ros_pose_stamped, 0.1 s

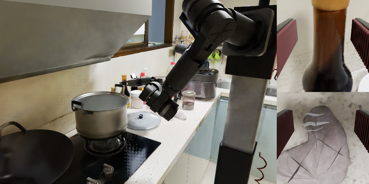R 359 -39 43, 19 26 -95, 78 -62 -1, 60. L 677 33 158, 91 -32 -26, -33 -95 1, 54. Camera -176 1043 529, 56 -77 -31, -81 -59 0
right_pose: {position: {x: 0.3588, y: -0.0392, z: 0.0427}, orientation: {x: -0.889, y: -0.429, z: -0.145, w: 0.074}}
right_gripper: {position: 0.0603}
left_pose: {position: {x: 0.6773, y: 0.0328, z: 0.1575}, orientation: {x: 0.783, y: -0.128, z: 0.599, w: 0.105}}
left_gripper: {position: 0.0536}

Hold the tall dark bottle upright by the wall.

right_pose: {position: {x: 0.3589, y: -0.0394, z: 0.0427}, orientation: {x: -0.888, y: -0.430, z: -0.145, w: 0.073}}
right_gripper: {position: 0.0622}
left_pose: {position: {x: 0.6878, y: 0.0275, z: 0.1505}, orientation: {x: 0.783, y: -0.133, z: 0.599, w: 0.108}}
left_gripper: {position: 0.0556}
